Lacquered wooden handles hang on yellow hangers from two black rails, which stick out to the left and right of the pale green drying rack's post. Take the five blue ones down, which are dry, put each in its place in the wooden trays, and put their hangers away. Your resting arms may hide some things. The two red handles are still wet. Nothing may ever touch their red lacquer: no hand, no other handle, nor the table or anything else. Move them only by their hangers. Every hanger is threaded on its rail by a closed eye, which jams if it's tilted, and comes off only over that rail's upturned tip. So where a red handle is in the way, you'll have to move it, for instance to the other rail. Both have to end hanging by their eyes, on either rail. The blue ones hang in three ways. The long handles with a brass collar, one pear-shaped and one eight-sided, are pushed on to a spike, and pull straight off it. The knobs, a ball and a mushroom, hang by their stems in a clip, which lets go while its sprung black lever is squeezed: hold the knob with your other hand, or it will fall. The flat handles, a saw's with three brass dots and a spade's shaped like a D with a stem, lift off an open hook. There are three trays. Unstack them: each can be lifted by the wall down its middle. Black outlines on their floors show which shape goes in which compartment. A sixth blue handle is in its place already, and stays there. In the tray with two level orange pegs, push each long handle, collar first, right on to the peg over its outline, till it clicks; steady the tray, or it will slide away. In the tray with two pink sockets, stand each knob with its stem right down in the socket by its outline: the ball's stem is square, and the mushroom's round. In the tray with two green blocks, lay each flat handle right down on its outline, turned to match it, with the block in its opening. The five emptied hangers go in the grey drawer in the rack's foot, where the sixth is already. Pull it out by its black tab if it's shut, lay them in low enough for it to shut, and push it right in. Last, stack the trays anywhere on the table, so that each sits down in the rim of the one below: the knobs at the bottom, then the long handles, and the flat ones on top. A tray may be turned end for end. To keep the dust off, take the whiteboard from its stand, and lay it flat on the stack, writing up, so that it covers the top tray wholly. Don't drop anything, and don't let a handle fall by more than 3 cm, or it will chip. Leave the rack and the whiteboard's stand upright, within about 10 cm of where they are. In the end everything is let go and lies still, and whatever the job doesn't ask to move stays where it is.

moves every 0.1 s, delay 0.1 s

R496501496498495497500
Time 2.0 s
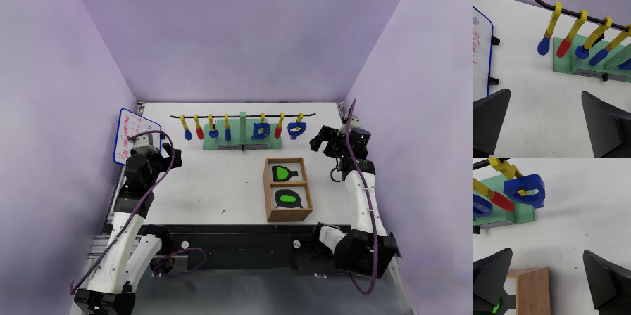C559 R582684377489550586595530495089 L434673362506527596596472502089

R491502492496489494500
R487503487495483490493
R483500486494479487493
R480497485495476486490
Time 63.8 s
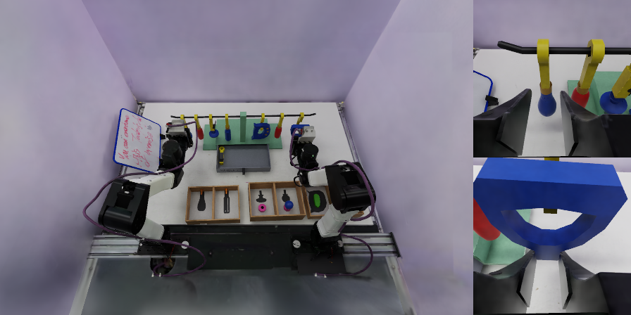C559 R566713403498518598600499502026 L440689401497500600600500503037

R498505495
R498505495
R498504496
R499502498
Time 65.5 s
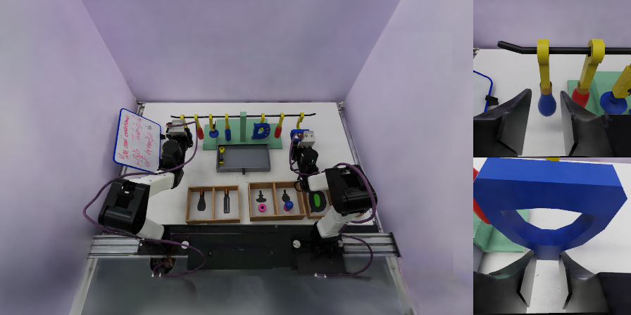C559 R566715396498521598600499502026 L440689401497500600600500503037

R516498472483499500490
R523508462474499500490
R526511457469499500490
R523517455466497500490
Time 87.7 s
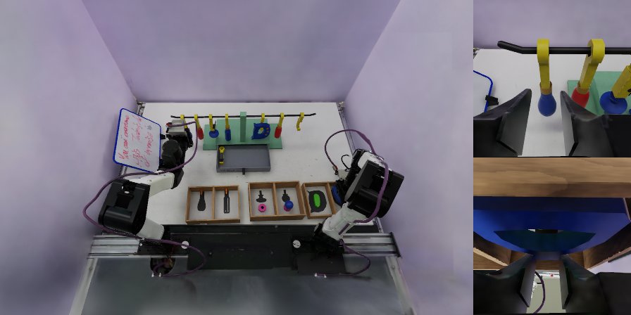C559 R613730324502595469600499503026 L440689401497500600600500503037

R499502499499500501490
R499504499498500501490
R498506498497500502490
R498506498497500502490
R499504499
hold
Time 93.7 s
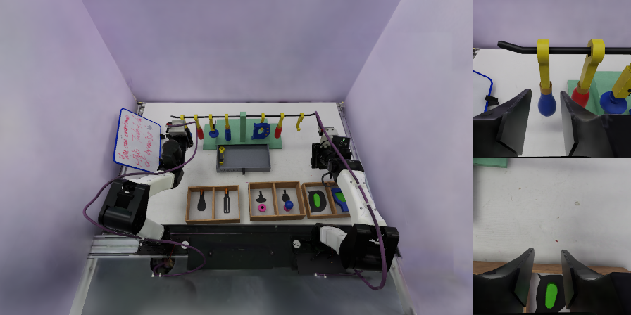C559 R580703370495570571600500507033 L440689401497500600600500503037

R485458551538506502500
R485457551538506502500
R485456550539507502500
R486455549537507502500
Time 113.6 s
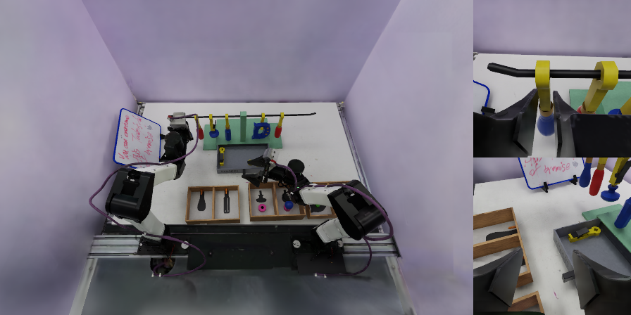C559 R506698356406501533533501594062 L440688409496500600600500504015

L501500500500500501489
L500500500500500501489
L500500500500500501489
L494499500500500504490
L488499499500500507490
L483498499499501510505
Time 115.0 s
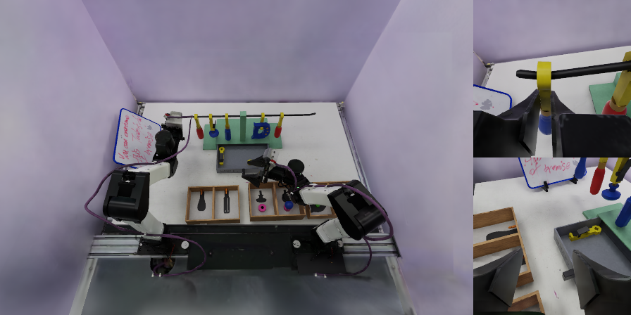C559 R506698356406502533533501594062 L431688410500501600598518500012

L477490495501498505500
L483491495500499504500
L487492495500499503490
L489491495
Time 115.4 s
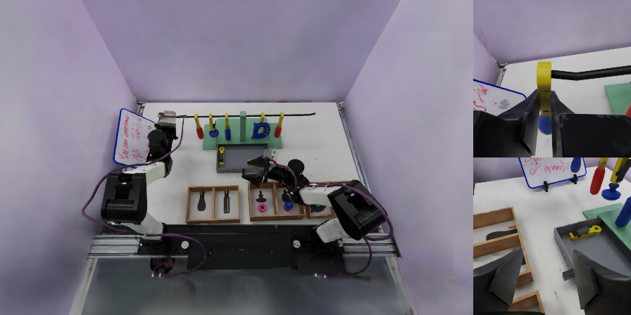C559 R506698356406502533533501594062 L424686410496501600598522503012

L491488496
L491485496
L491483497
L493483497503501500490
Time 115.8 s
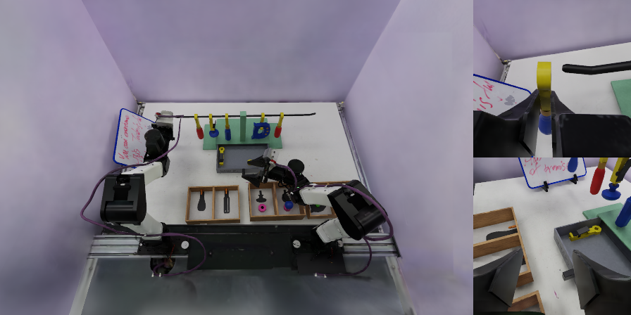C559 R506698356406502533533501594062 L421687409496503600597523504012

L496484497503501500490
L499485497503501500490
L501486497503501500490
L500486497503501500490
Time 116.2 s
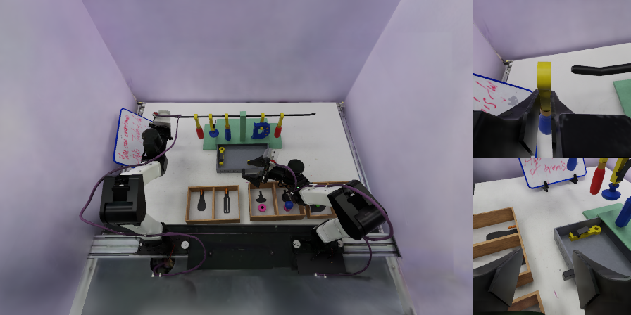C559 R506698356406502533533501594062 L419687409496503600597523503012

L500486497503500500490
L500487497503500500490
L500491499
L499497500
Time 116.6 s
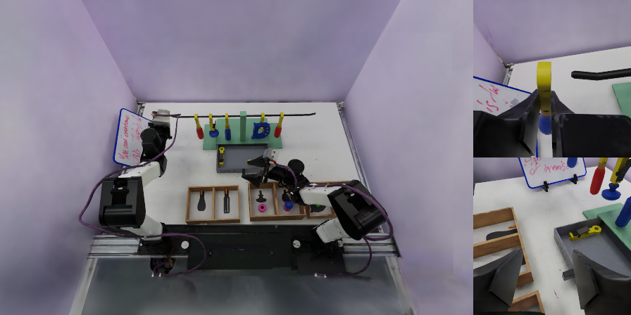C559 R506698356406502533533501594062 L420683409497500600597523503012

hold
L500503500
L500504500
L500503500
L500503500
L500503500
L500503500
L500503500
L500503500
R501500501501500501500 L499502485499500497490
R501501502 L499500470499500493490
R501500502 L499501471499500493490
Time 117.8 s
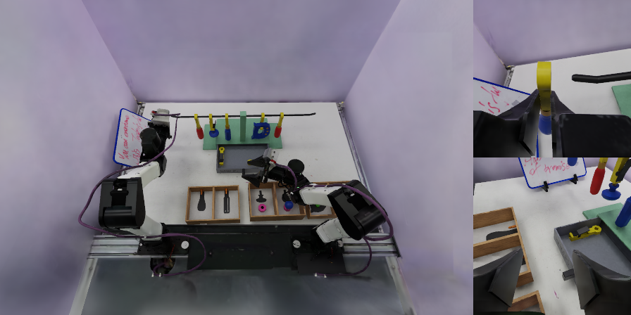C559 R506698356406502533533501594062 L420682409497500600597523503012

L510499467498505492490
L523500469497510492490
L528510468495512492490
L538511469494516493490
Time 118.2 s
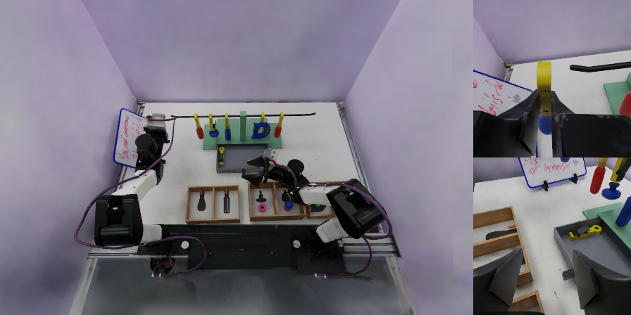C559 R506699356406502533533501594062 L421678399499498600598518501012

L545510474494519494490
L549513478494520495490
L551514477493521496490
L550514475493521496490
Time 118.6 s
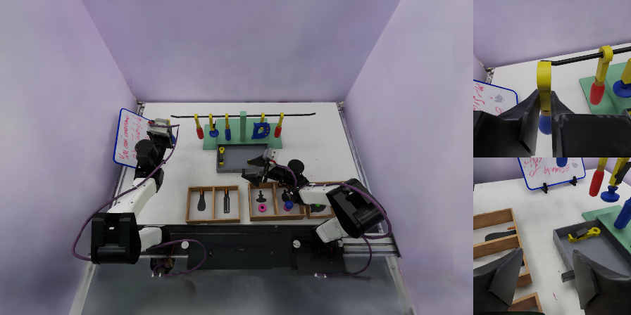C559 R506698356406501533533500594062 L429676393512498599598515489012

L548513476493520496490
L549511475494520496490
L549512474494520497490
L547514475493520497490
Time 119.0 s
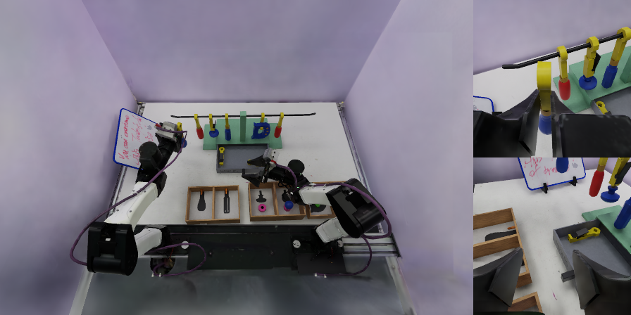C559 R506698356405500533533500595062 L444674387531499595594512469012

L547513474493520497490
L547512474493520497490
L545512475494519497490
L546509474494520497490
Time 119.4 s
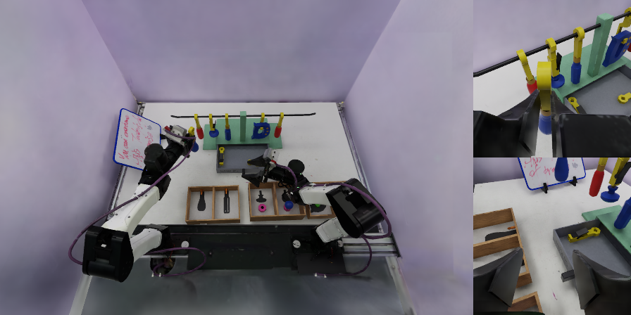C559 R506698356405500533533500595062 L457674381548501588587510452012

L546507474495520497490
L544506475495519497490
L546502475495520497490
L546500475496520497490
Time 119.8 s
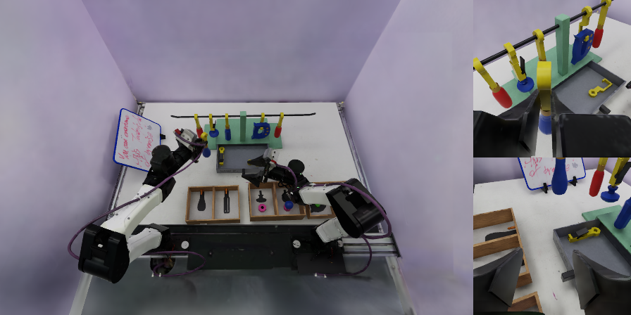C559 R506698356405500533533500595062 L469675375563502578577508437012

L544499477496519497490
L544498478496519497490
L541496479497518497490
L538495481497517497490
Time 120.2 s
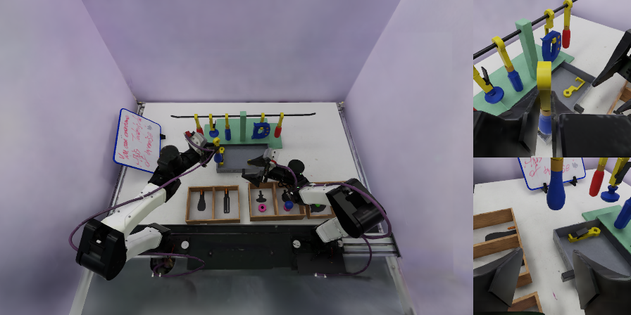C559 R506698356405500533533500595062 L481675369576503565565505424012

L533494483498514497490
L528494485499512497490
L524494487499510497490
L520494489499509497490
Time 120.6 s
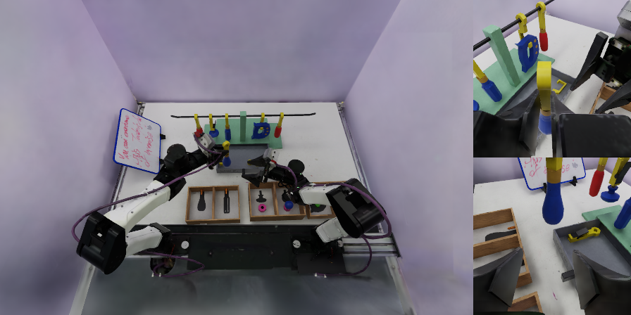C559 R506698356405500533533500595062 L490675364583504555555502417012

L518493491500508497490
L516492492500507497490
L516492492500507497490
L516492492500507497490
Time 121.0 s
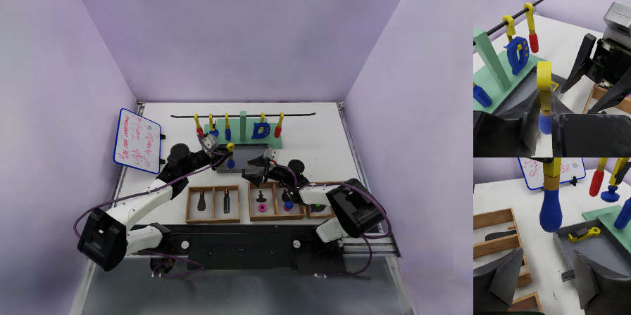C559 R506698356405500533533500595062 L493675363586504551551501414012

L516493492500507497490
L513494493500506497490
L510494495501504497490
L507494496501503498490
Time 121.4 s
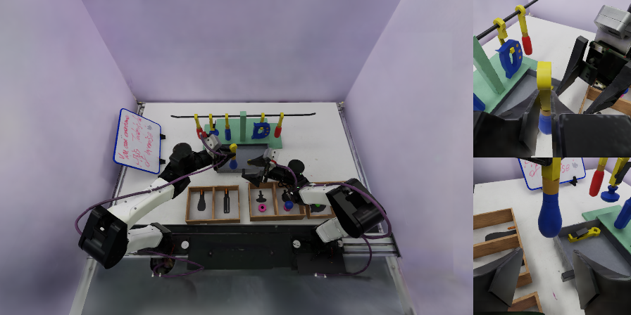C559 R506698356405500533533500595062 L496674362588504547547501412012

L507493496501503498490
L507494496500503498490
L507494496501503498490
L506496497500502498490
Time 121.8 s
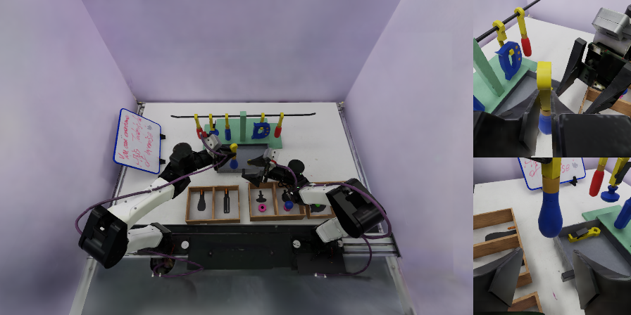C559 R506698356405500533533500595062 L496674361588503547547501412012

L503498498
hold
hold
hold
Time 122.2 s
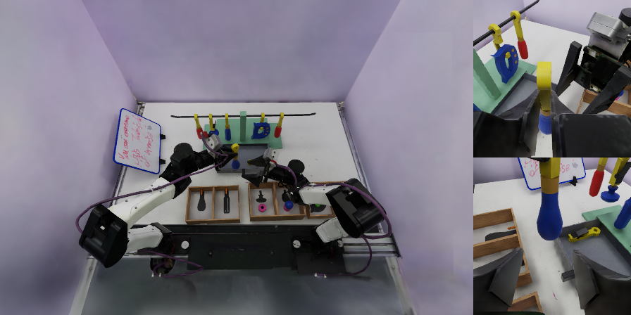C559 R506698356405500533533500595062 L498673361589502545545500411012

hold
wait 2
R493500503501501500500
R485500506
R478498509501500499493
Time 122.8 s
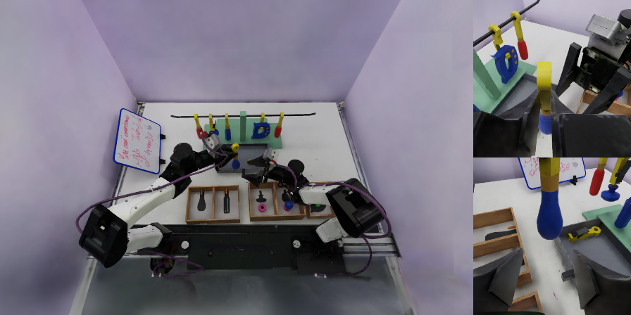C559 R506699356405501533533501595062 L498673361589502545545500411012

R473491513503501500493
R472484517505502501490
R472486517505502501495
R480491513504502501500
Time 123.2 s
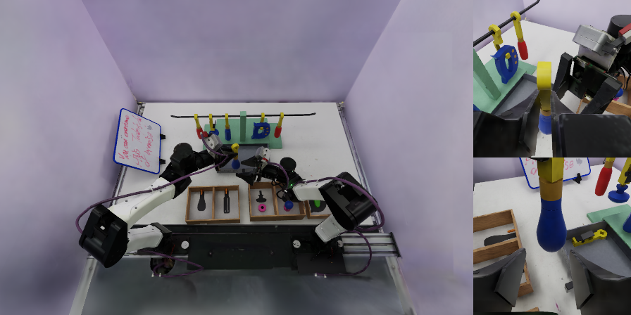C559 R500700357405503531531502595054 L498673361589502545545500411012

R488491510504503501500
R495490507505503501500
R496488506505502501500
R496488505505501501500
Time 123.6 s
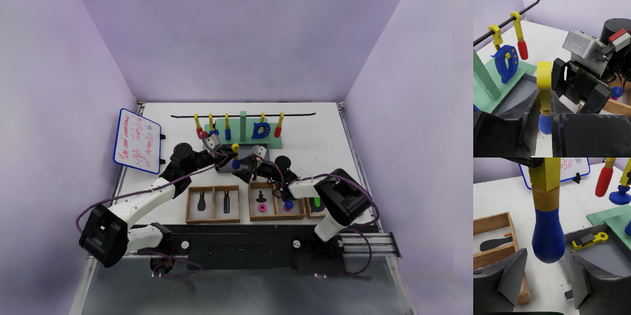C559 R496701360405504532532503595051 L498673361589502545545500411012

R495488505505501501500
R496488504505501502460
R497490503504501502460
R499493502503500501460
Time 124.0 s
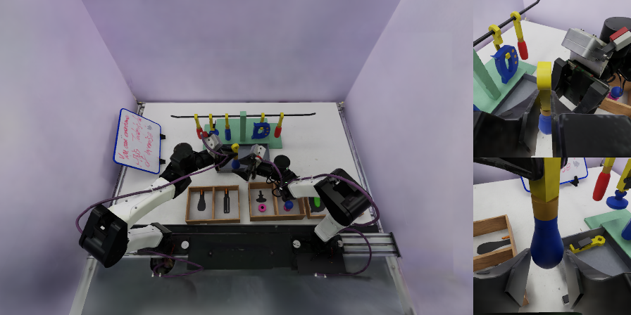C559 R495700360406503533533501594038 L498673361589502545545500411012

R499494501502500501466
R499494501502500501466
R499494501502500501466
R500498500500500500490 L500497500501501500508
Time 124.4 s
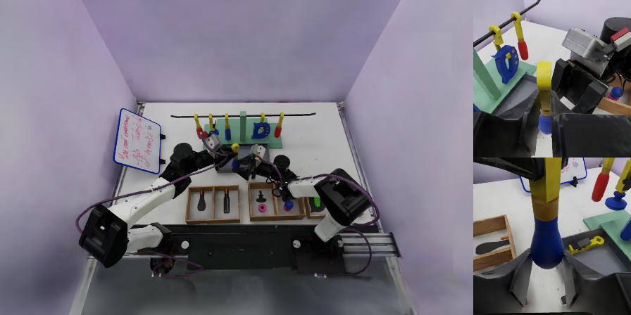C559 R495700361406503533533500594035 L498672361589501545545500411012

R500502499499500500490 L501493500503501499500
R501506498497500499490 L501490500504501498500
R501510498496500498490 L502486500505501497500
R502513497495500497490 L501483500506501496500
R502515497494500496490 L502480500507501496500
R503518496493500496490 L502477500508501495500
R503520496493500495490 L502475500508501495500
R503522495492500495490 L501474500509501495500
R503524495491500494490 L501471500510501494500
R504525495491500494490 L501470500510501494500
R504526494490500494490 L502469500510501493500
R504528494490500493490 L502467499511501493500
R504529494489500493490 L502466499511501493500
R504530493489500493490 L501465500512501493500
R505531493489500493490 L501464500512501493500
R505531493489500493490 L501464500512501493500
R505531493489500493490 L501464499512501492500
R503529495492500495490 L501465499508501494500
R502527497495500497490 L501467499505501497500
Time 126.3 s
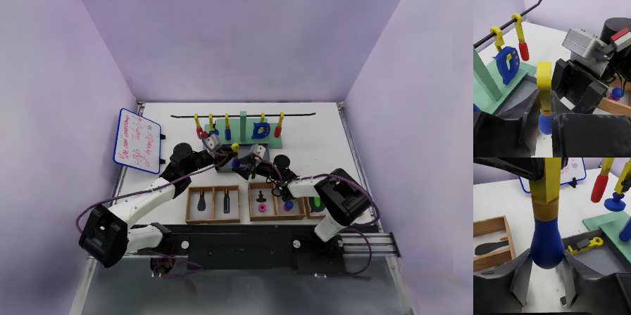C559 R495699361406503533533499594035 L498672361589501546546501411012

R502526497495500497490 L501468499505501497500
R501518497499499500490 L500484498499501501490
R500503499505499504490 L500511498490500506490
R500498499506499505490 L500524500487500508490
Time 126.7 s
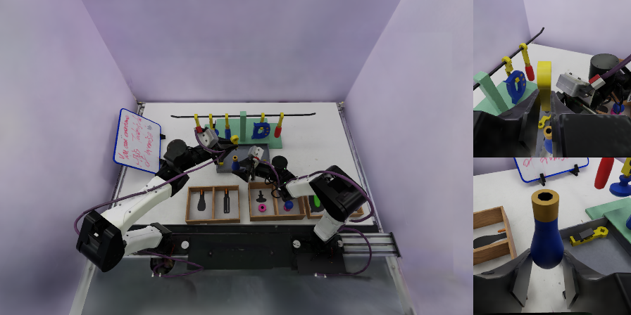C559 R495705361406508534534503594035 L498659360589491544545507411012

R501499498505499504490 L500524500488500507490
R502498496503499503490 L500522501491500506490
R502498496502499502490 L500519501492500505490
R502501495 L500517501493500504490
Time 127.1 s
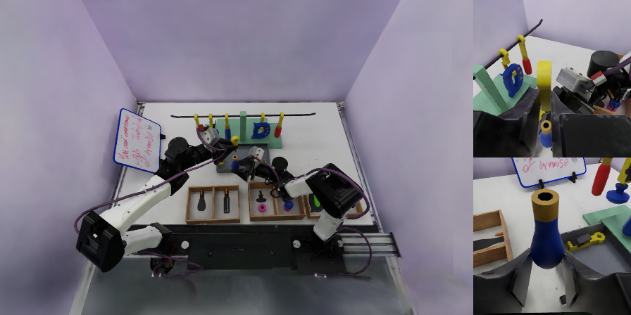C559 R494705362406503534534500594035 L498661360589496545545504411012

R502502495 L500515501494500504490
R502502496 L501515500495500503490
R501501497 L501512500496500502490
L501508501497500502490
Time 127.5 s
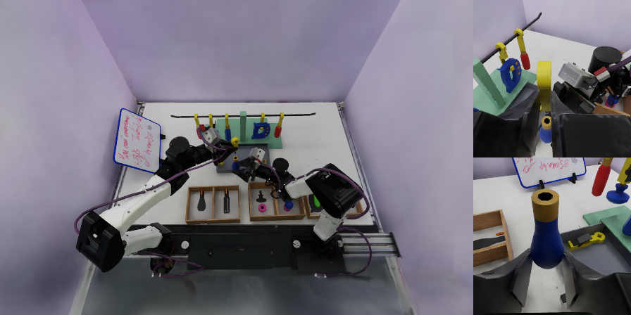C559 R495705361406502534534499594035 L498663360589500545545502411012

R500502499 L500506501
R500502499 L500503501
R500502499
L500497500
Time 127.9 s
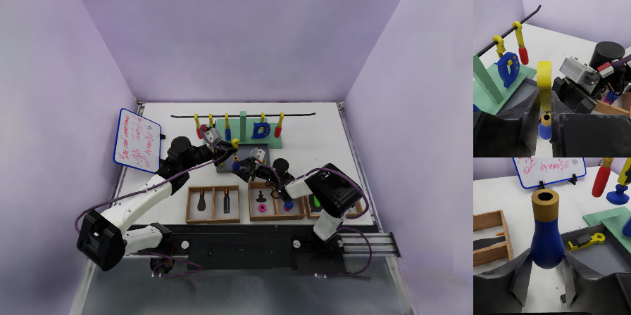C559 R495705361406502534534499594035 L498665360589503545545500411012

L500497501
L500497500
L500497500
L500497500
L500498501
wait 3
R504501496494503497490 L500507503500501506490
R508502491489506495490 L500515506499502512490
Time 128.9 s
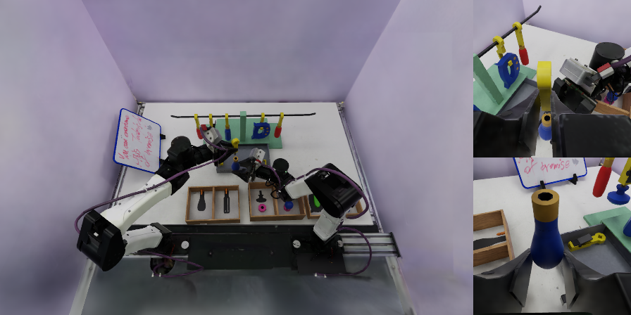C559 R495705361406502533533499594035 L498665360589503545545500411012

R513501486483509492490 L500525509497503520490
R515499485480511490490 L499536509495504526490
R517505485477513488490 L497545509494505530490
R519514485473514486490 L495550507493505531490
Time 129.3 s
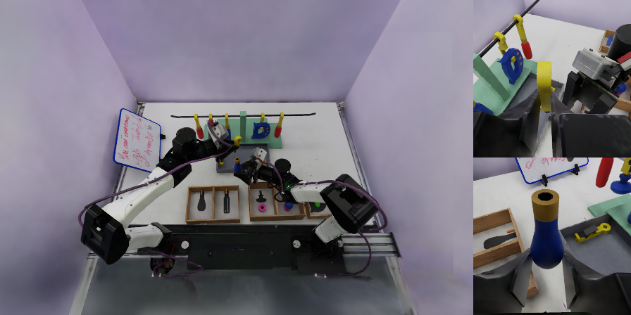C559 R497702356408510537538508592035 L499667364589515543543506410012

R520520485471514485490 L493553505493505532490
R520518486471514484490 L492552504493505533490
R520511487473515485490 L490550504493504533490
R519507486474514486490 L491548503493505533490
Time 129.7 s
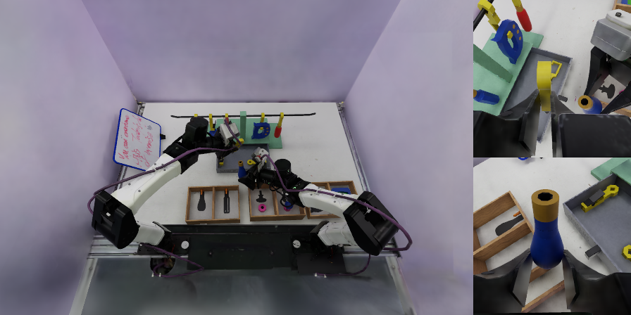C559 R502705351413528541548522585035 L499676368584538539537511408012

R520506483475514486490 L489548503493504533490
R521507482474514485490 L487548503493504533490
R521506481475514485490 L486547502493504533490
R522504481475514486490 L485546501494505533490
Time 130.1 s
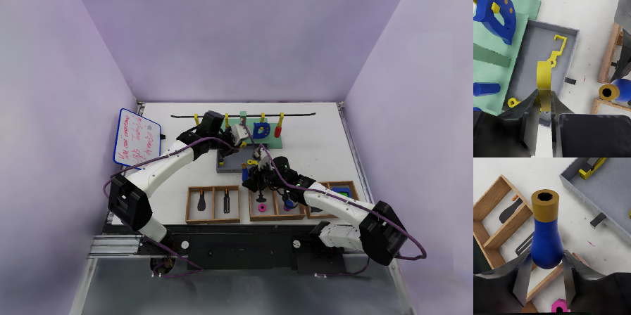C559 R506705346423548541560534572035 L500686372572561533530516406012

R523504480475514486490 L485544501494505533490
R523503480475514486490 L484542501494505533490
R522501479476514486490 L483541502493505534490
R522501478476513486490 L482540501493504534490
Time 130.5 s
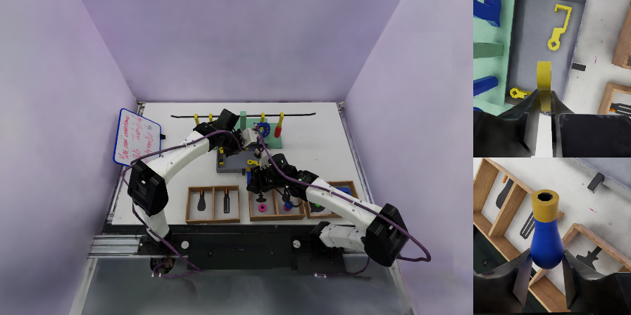C559 R512706340435568536573542554035 L500698376552581527520519404012

R522503477475513485490 L481540501493504534490
R523505477475513485490 L479539498492504534490
R523505476475513485490 L479540499492505534490
R524503476475513485490 L478542500492505535490
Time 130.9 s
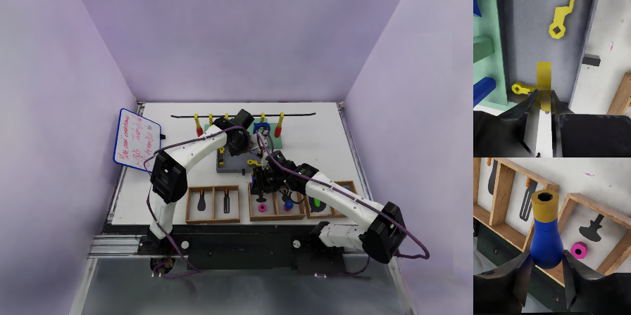C559 R517706334447581525583543536035 L501709381529593522511520403012

R523502476476512485490 L478546498493504528490
R522500477476512486490 L478549496494503522490
R519500481481509489490 L478538492495502516490
R519499482481509489490 L482533493496502511490
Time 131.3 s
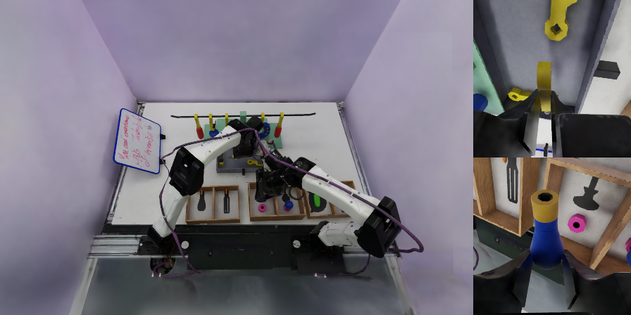C559 R521707328460591512591538518035 L500722383510598517505517402012

R518498481481509490490 L486534494497501508490
R513496485485507492490 L488530493497501507490
R509496488489505495490 L488524493497501506490
R506495492493502497490 L489516493497501506490
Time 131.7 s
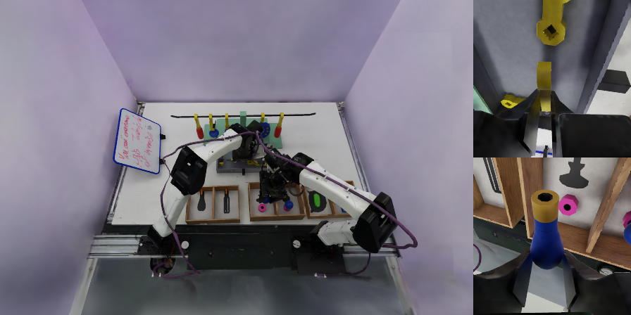C559 R525708325468595502594532506035 L498728383507598517504516401012

R504495495496501498490 L489511493497501505490
R503495497497501498490 L488510492497501506514
R503495498497501499490 L488510491497501506513
R502496498 L489509492497501506512
